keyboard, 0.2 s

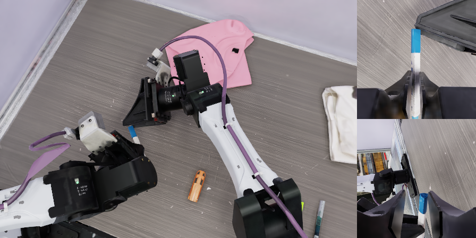R -118 630 228, -93 37 -2, 36 91 20, 34. L -104 635 159, 5 65 76, 80 -48 36, 11. Camera 740, 0 94 34, 100 1 0

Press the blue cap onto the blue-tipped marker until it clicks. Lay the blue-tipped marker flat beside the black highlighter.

R> d18 r8 s1 L> x11
